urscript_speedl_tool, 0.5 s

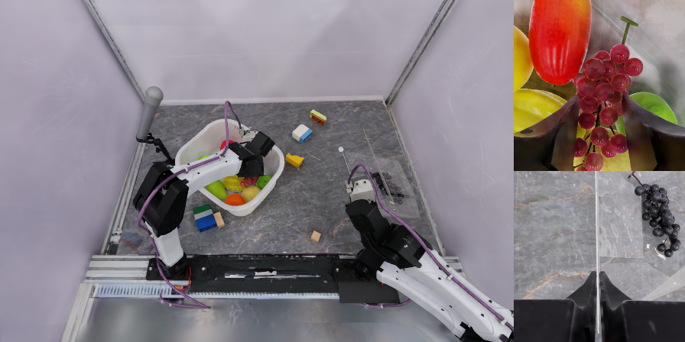R 308 730 281, 16 55 82, 92 -38 8, 2. L -47 784 447, -4 84 54, 100 2 5, 39. Camera 853, -3 87 50, 100 3 0

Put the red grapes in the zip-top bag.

speedl(in_tool([-0.001, 0.000, 0.000, 0.00, 0.00, 0.00]), a=5) # right
rq_move(255) # right
speedl(in_tool([0.063, -0.003, -0.171, -0.11, -0.04, -0.09]), a=5) # left
rq_move(255) # left
